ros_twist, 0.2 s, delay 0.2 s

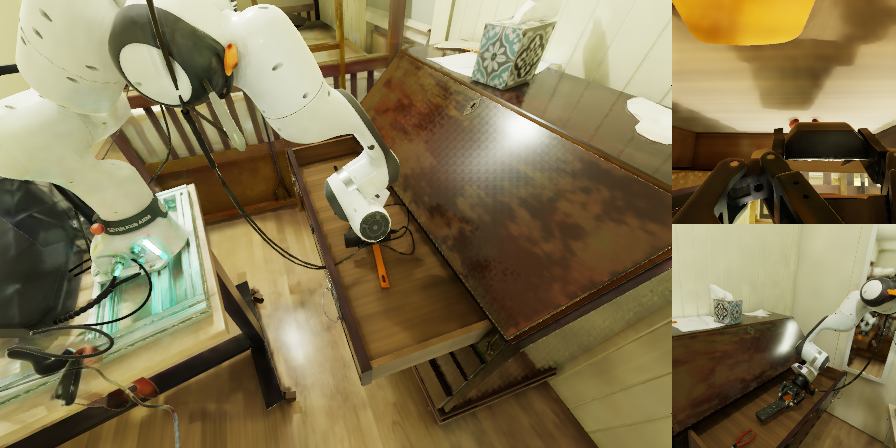R 558 -20 67, 26 81 -53, -96 28 -3, 56. Camera 253 -628 667, 25 65 -72, 90 -44 -8

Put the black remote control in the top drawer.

twist: {linear: {x: 0.000, y: 0.001, z: -0.003}, angular: {x: 0.01, y: -0.01, z: 0.00}}
gripper: {position: 0.016}
